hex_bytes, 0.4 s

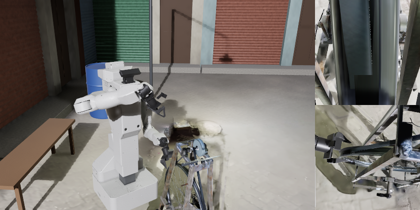R 18 677 1690, 49 83 27, 48 0 -88, 89. L 106 1179 1846, 29 61 -74, -93 1 -36, 83. Base. Head 0 41. Camera 1840, 0 34 94, 100 0 0

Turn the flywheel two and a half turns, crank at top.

8008008008008008000007B78177F87F59677F0123800800800800800
